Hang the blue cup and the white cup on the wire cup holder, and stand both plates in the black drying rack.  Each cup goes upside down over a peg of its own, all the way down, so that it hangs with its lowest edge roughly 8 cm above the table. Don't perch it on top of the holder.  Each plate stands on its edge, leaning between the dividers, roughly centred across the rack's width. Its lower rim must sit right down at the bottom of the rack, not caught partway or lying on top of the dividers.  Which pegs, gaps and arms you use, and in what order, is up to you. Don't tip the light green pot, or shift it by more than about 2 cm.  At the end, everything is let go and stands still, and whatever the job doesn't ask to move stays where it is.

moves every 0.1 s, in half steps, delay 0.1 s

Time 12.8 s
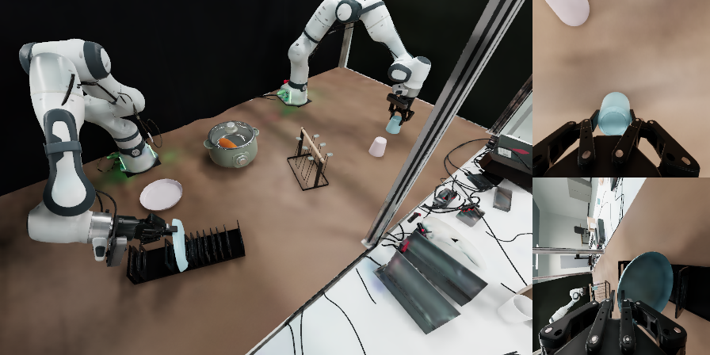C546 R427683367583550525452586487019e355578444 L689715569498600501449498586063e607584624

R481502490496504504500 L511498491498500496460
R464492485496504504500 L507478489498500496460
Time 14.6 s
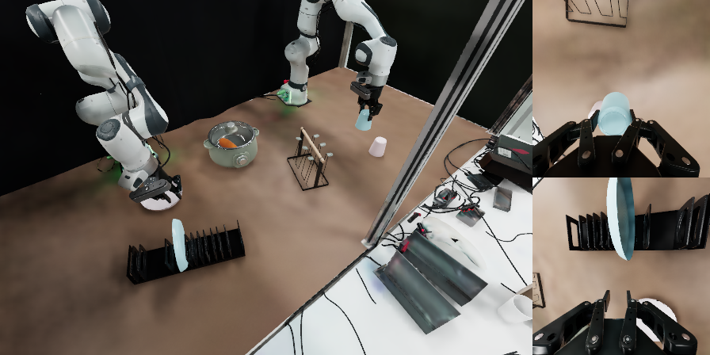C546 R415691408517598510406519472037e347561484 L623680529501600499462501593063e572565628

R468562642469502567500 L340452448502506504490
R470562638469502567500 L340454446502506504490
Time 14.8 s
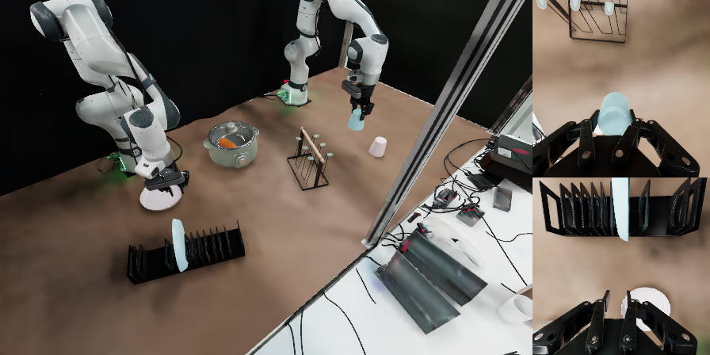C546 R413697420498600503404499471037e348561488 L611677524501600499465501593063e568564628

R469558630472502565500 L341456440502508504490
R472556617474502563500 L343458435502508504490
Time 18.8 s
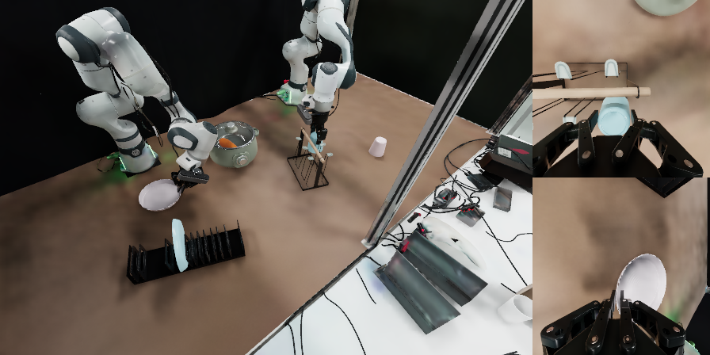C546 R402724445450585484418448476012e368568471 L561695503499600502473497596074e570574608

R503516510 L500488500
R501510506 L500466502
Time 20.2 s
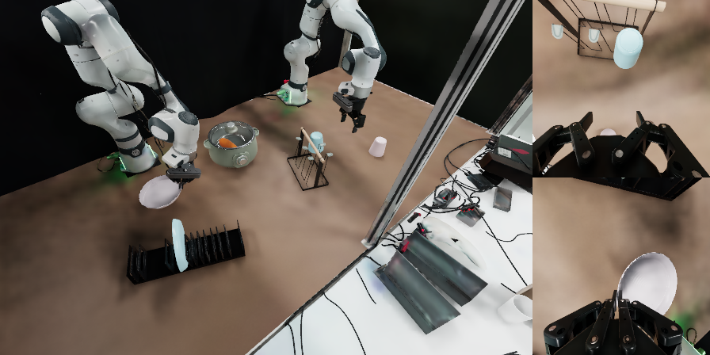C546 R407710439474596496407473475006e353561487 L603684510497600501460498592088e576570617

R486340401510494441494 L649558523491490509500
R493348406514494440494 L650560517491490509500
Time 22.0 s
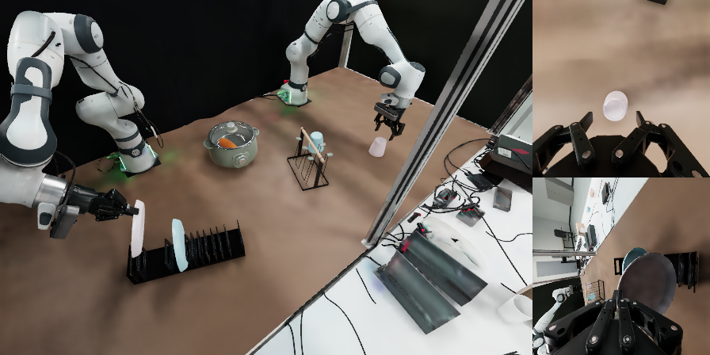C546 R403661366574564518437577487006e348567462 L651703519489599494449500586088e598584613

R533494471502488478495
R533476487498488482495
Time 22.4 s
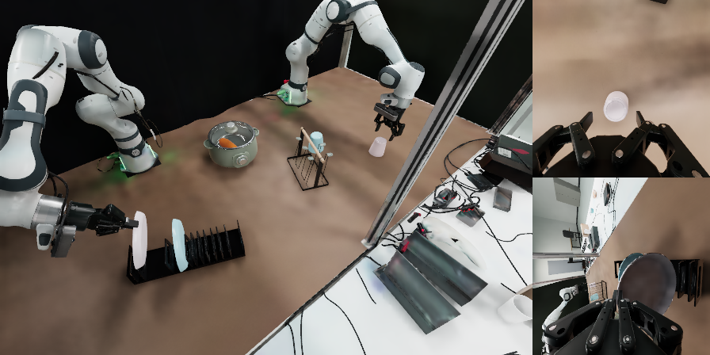C546 R403667361578560521441580488006e352572453 L651703518490599494449500586088e598584612

R528456503498492484495
R528458503499492486495
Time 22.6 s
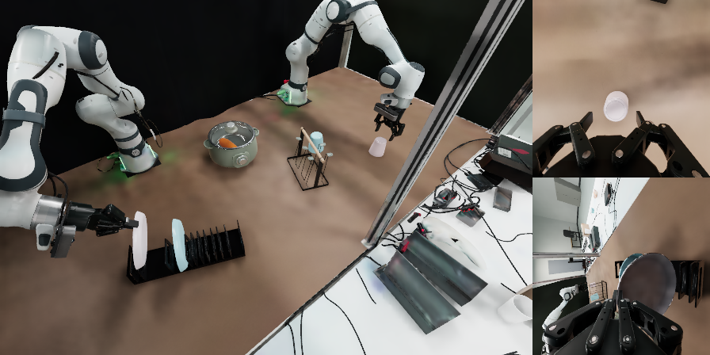C546 R404666361578560521442580488006e352572453 L651703518490599494449500586088e598584612

R522468504499492488495
R514480503499494492495
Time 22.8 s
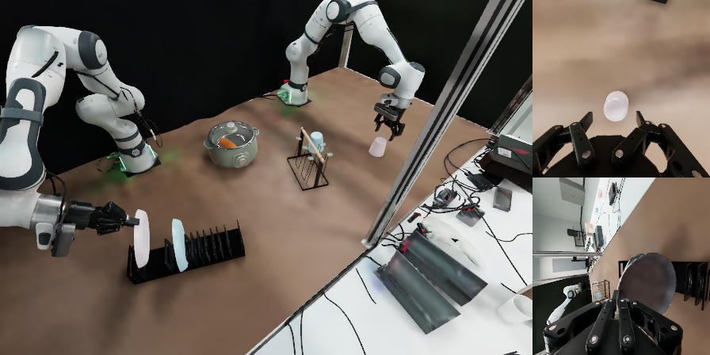C546 R406663361579557522445582486006e352572453 L651703518490599494449500586088e598584612

R508492501
hold
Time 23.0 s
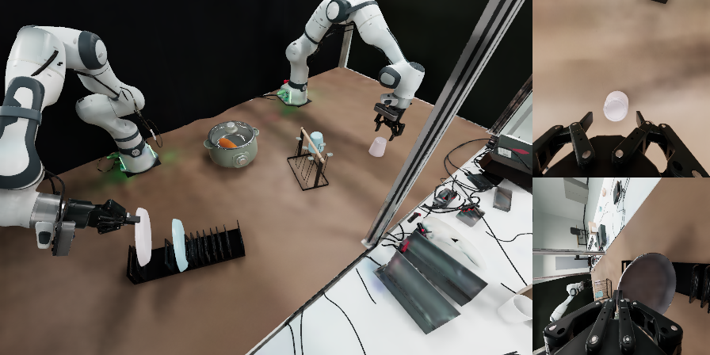C546 R407661361580555523447583485006e352572453 L651703518490599494449500586088e598584612

R502506500
R500504500
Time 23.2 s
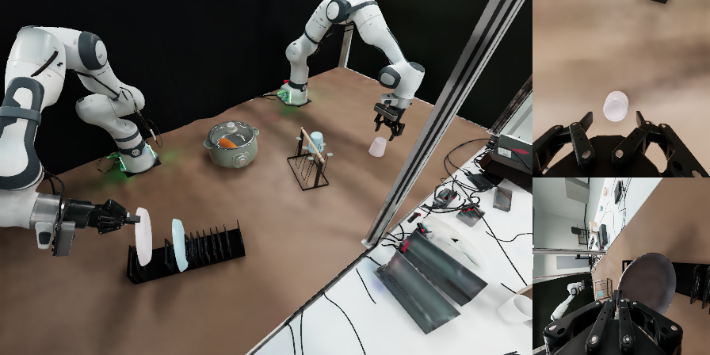C546 R407660361581554523448584485006e352572453 L651704519490599494449500586088e598584612

hold
hold
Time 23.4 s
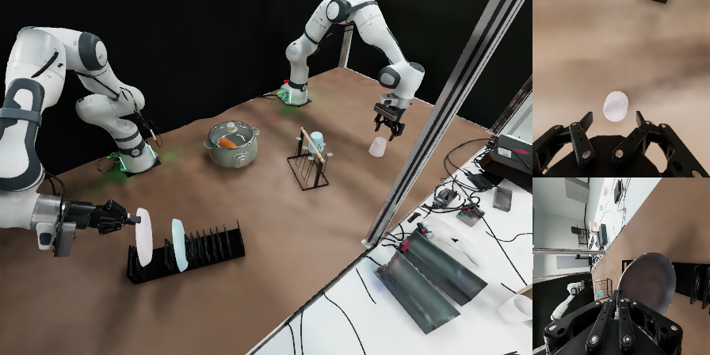C546 R407661361581554524448584485006e352572452 L651704519490599494449500586088e598584612

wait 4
R502516500501500492495 L498512500
R504534498505500485495 L498524498
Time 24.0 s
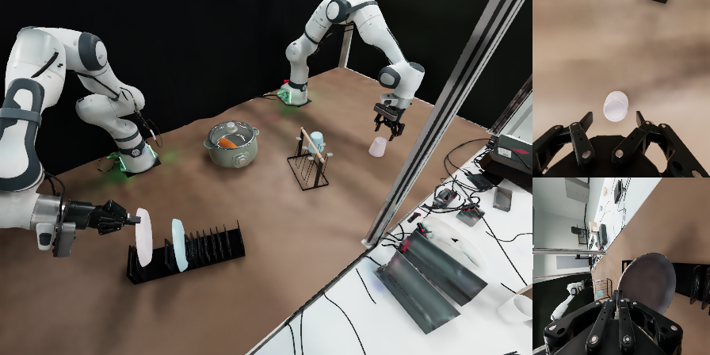C546 R407661361581554524448584485006e352572452 L651704519490599494449500586088e598584612

R508562497506500481495 L498542496
R512586497506500481495 L497558494
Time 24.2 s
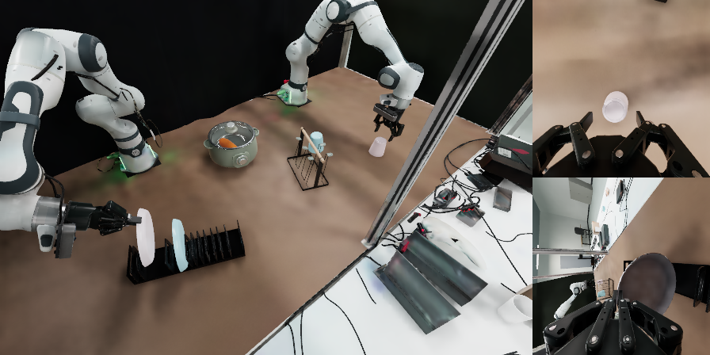C546 R408662361583551524451586486006e352573450 L651705519490599493449500586088e598584612

R518596500505500487495 L501562494
R522596504501500494495 L503560494
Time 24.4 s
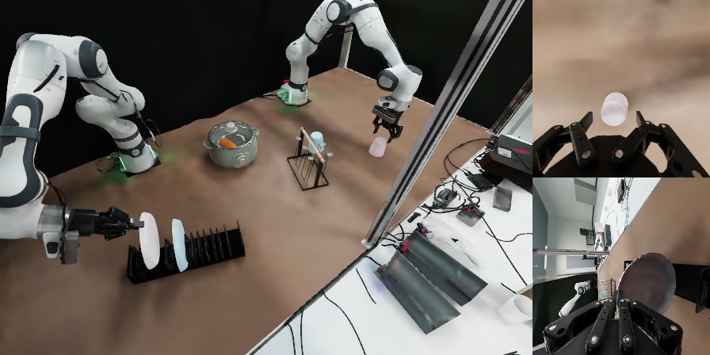C546 R408668361585546525456589487006e353576446 L650708519489599493449500586088e599585612

R519582504 L505548493
R512570501 L506536495
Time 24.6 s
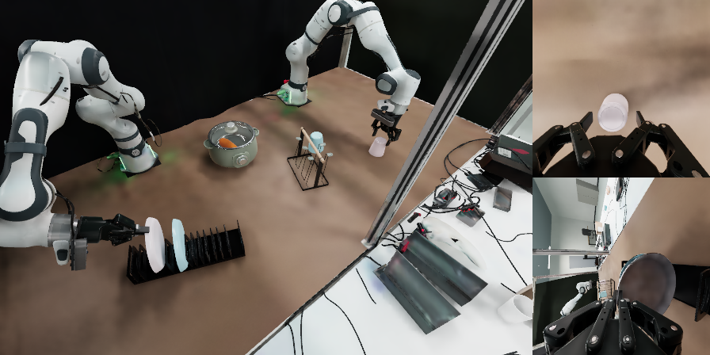C546 R410676361586544526458590488006e355579443 L650713519488599493449500586088e600587611

R504552496 L508522495
R504540496 L508514495
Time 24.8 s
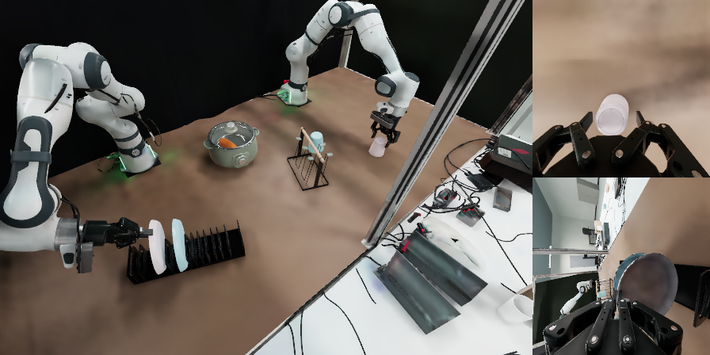C546 R410680362586543526458590488006e356581441 L650715519488599493448500586088e601588610

R506534495 L508510495502500498460
R505528493 L508508495502502498460
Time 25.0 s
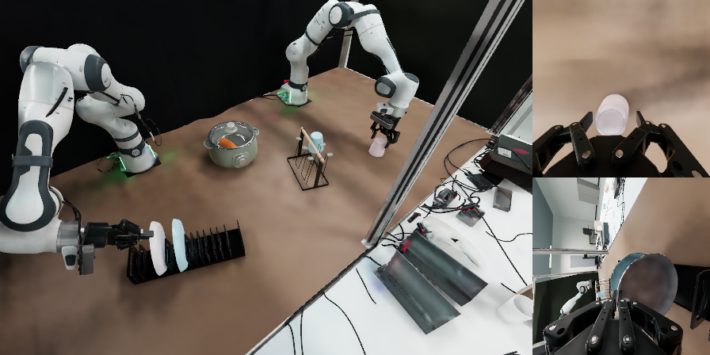C546 R410682362586543526459590488006e356582440 L650715519488599493448500586086e601588610

R505524493498502504521 L508508495502502498460
R506522495498502504521 L508508495502502498460
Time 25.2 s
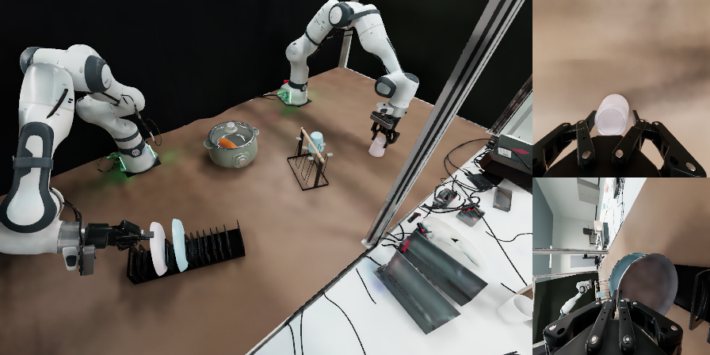C546 R410683362587543526459590488006e356583439 L650715519488599493448500586069e601588610

R506520495498502504520 L508508495502502498460
R503516494496502504512 L508508495502500498460
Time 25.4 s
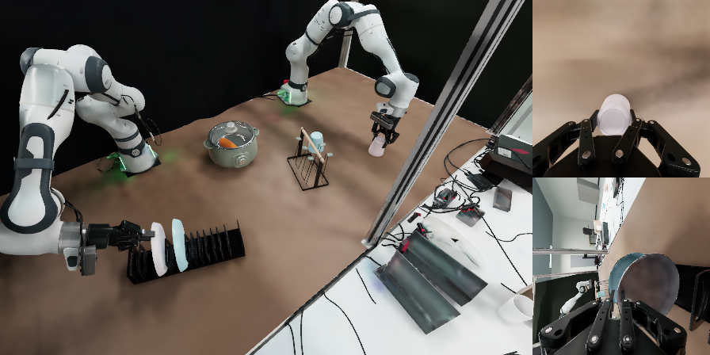C546 R411683362586543527459590489019e356583439 L650715519488599493449500586064e601589610

R485506487 L503486494502500498460
R466496481 L501464494
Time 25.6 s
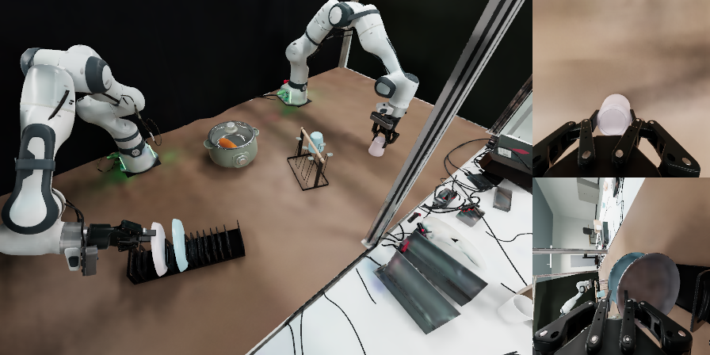C546 R411684362586543527459590489027e356583439 L650715519489599493449500586064e601589610

R447478477 L474430477
R432462479 L444398461
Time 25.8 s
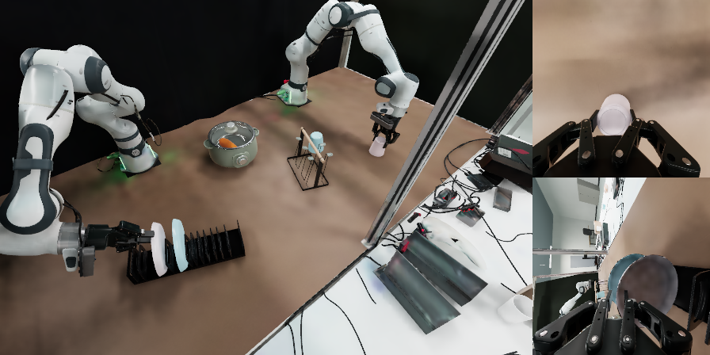C546 R409683360587543525459590488027e356583439 L650714517490599492449501586064e600588610

R443440490 L404374447
R458420502 L379360438
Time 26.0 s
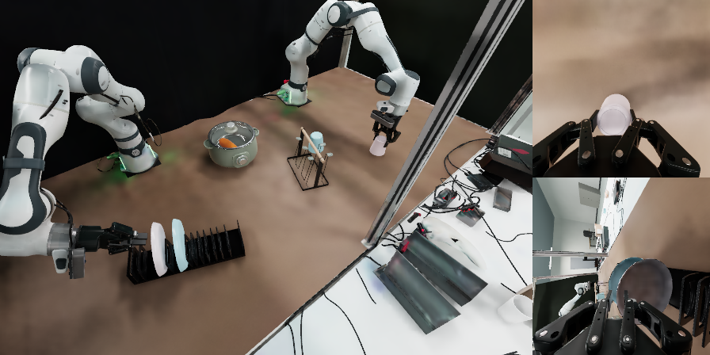C546 R405681357587543523459590487027e354583439 L647709514490599492450502586064e598587609

R477424510502496504500 L367358437
R490436517505496506500 L365362439504496502490
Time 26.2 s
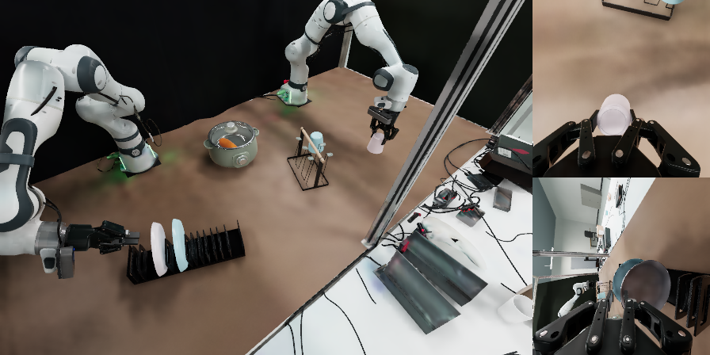C546 R402676356587543523459590487027e352582439 L639700507490599492450502587064e594584609

R494460521505496506500 L367372439504496504490
R492482521505496508500 L367380439504496504490
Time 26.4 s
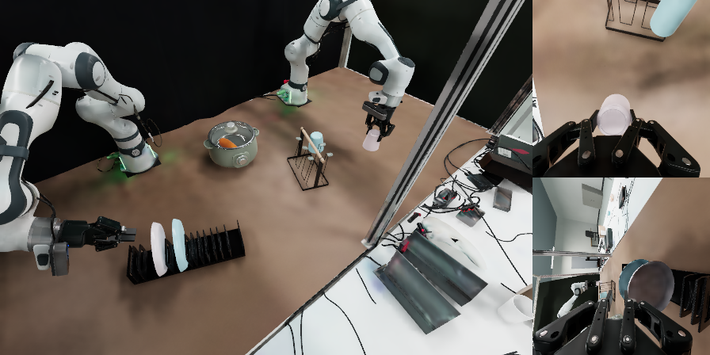C546 R402671355588542523460591486027e352580441 L628690501491599492450502587064e589581609

R492494521507498507500 L365394435504496504490
R492498521507498507500 L362404429504496504490
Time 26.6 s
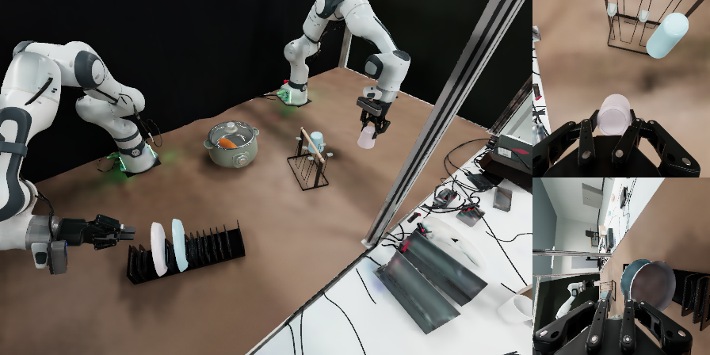C546 R402669356587543523460590486027e351580441 L618682495491599492450502587064e585579608

R492498521505498506500 L360418424504496504490
R492498521505498506500 L357428420504496502490
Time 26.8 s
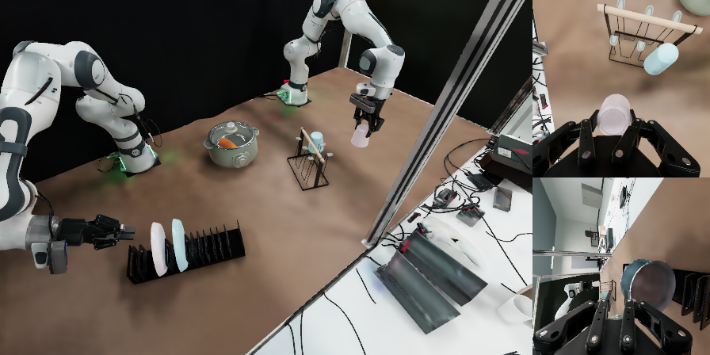C546 R402669356587543523459590486027e351580442 L607675489490599492450502587064e582579607

R494496517505498506500 L361446416504496502490
R495496515 L362462411504496502490
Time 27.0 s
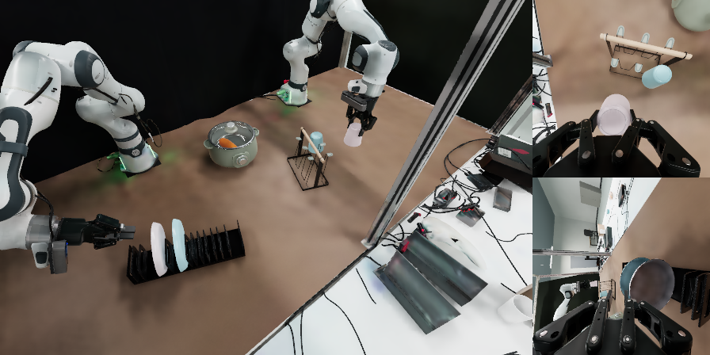C546 R401670356587543524459590487027e351580442 L599671485490599492450502587064e579579605

R499496510 L381480419504496504490
R501498508 L400490428504496504490
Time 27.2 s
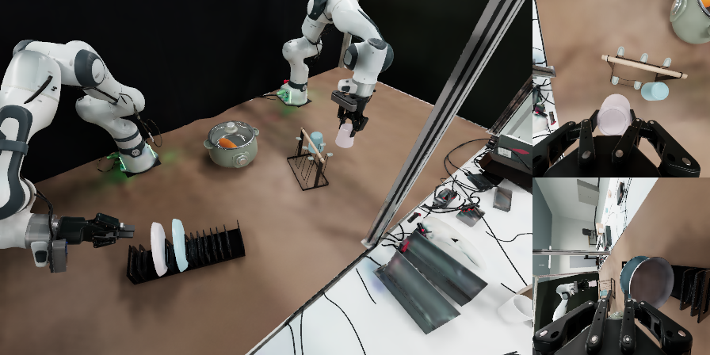C546 R401669357586545525457590488027e351579442 L585667477491599492450503587064e576581600

R500500504 L432496445504496504490
L456494458504496504490
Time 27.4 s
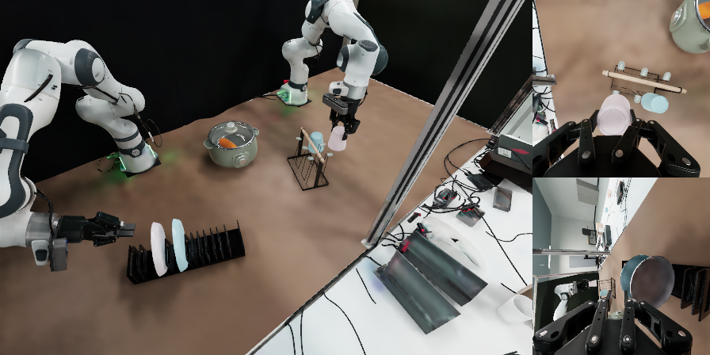C546 R401669358586545526457590488027e351579443 L576667472491599492450502587064e574585596

L479492476504496504490
L495488488504496504490
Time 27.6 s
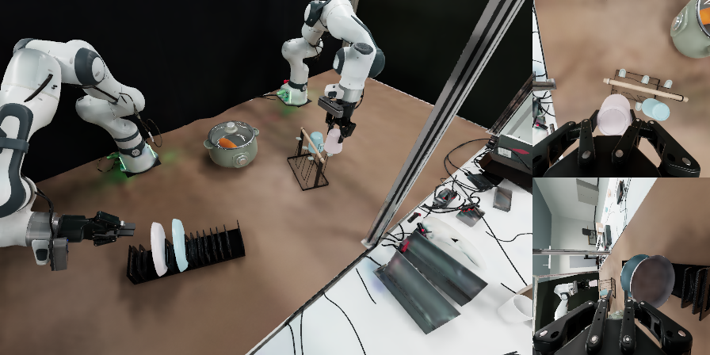C546 R401669358586544526457590488027e351578443 L573668469491599492450502587064e573587594

L500486496
L500484500
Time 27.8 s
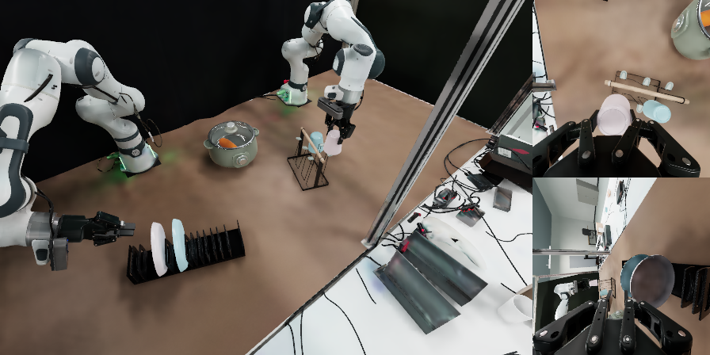C546 R401669359586544526457590488027e351578443 L572668467490599493450502587064e573589592

L498486502
L498486504
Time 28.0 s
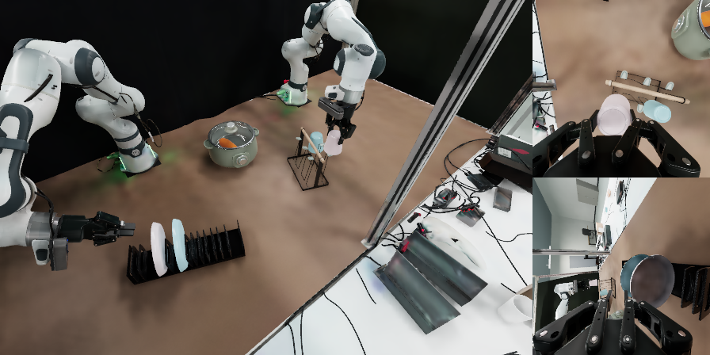C546 R401669359586544526457590488027e351578443 L573668467490599493450501586064e573589592

L496488502
L496492500
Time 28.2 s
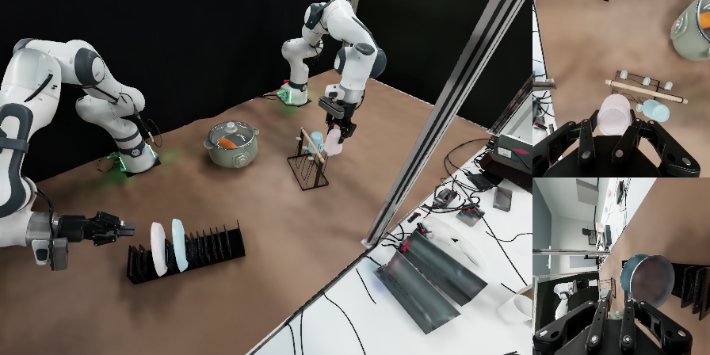C546 R401669359586544526457590488027e351578443 L573667467490599494449500586064e573589592

hold
hold
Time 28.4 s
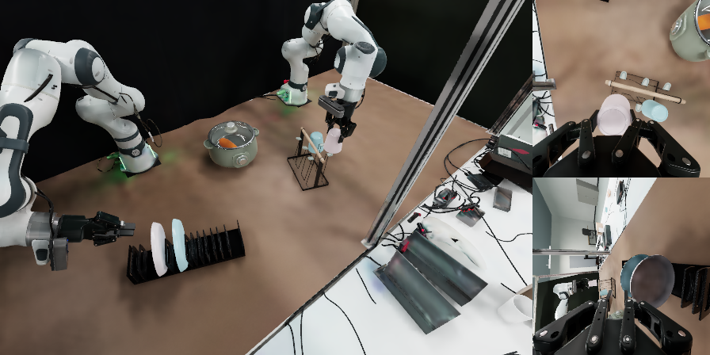C546 R401669359586544526457590488027e351578443 L572666467490599494449500586064e573589592

hold
hold
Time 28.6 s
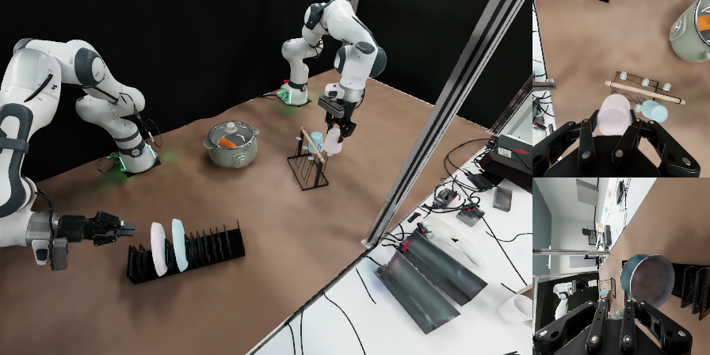C546 R401669359586544526457590488027e351578443 L572666467490599494449500586064e573590591

hold
hold
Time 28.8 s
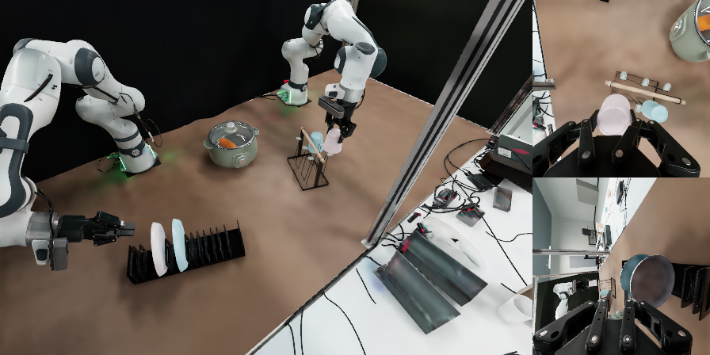C546 R401669359586544526457590488027e351578443 L572666467490599494449500586064e573590591

hold
hold
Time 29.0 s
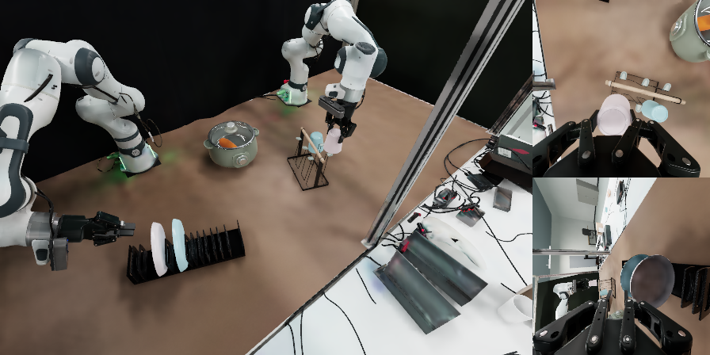C546 R401669358586545525457590488027e351578443 L572666467489599494449499586064e573590591

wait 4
L500524502
L498546502
L498580500
L498608498
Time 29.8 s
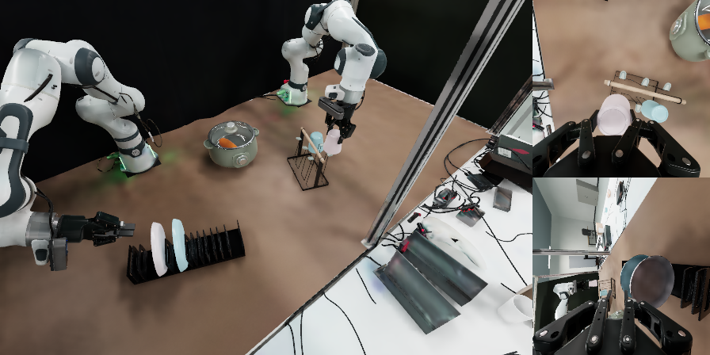C546 R401669358586545525457589488027e351578443 L572668468489599495449499586064e574590591

L500620498
L500624498
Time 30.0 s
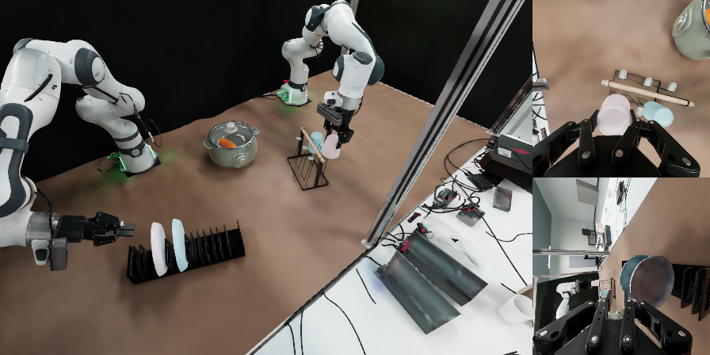C546 R401669358586545525457589488027e351578443 L572676468489599495449498586064e574592590

L500606498
L502588498
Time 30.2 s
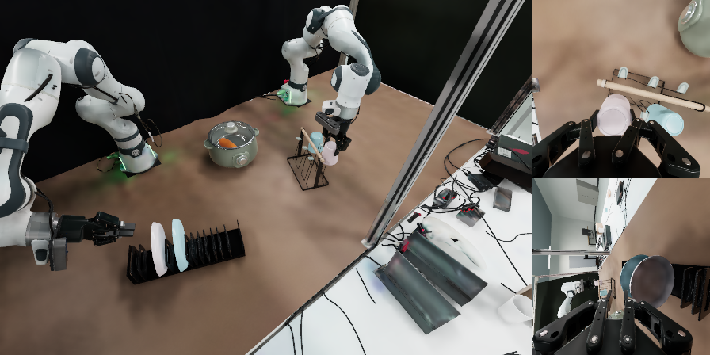C546 R401669358586545525457589488027e351578443 L571685467489599496449498586064e575594589

L502560498
L504538500
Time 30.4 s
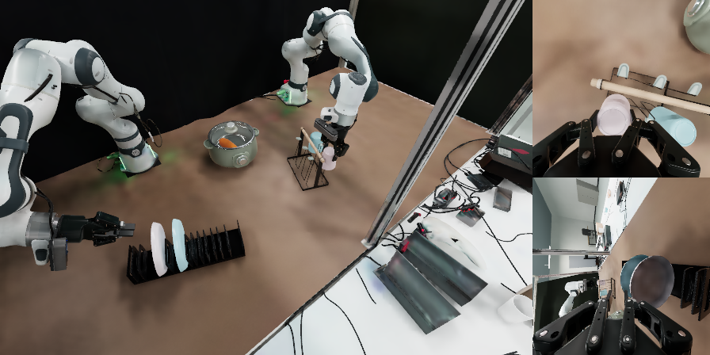C546 R401669358586545525457589488027e351578443 L571691467488599496450498586064e576596587

L506520499496498498516
L506512499496498496516
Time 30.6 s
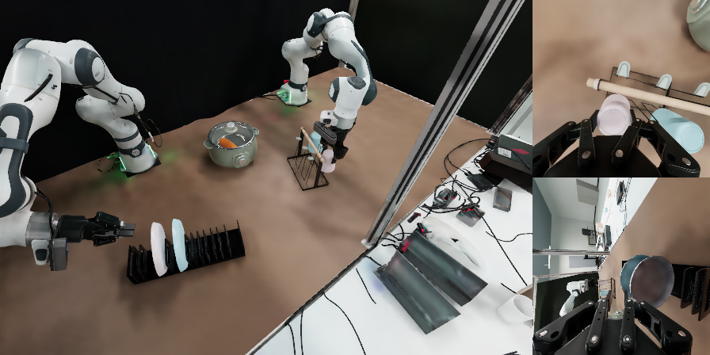C546 R401669358586545525457589488027e351578443 L571695467488599496450498586064e576597587

L506508499498498496516
L506508501498498496510
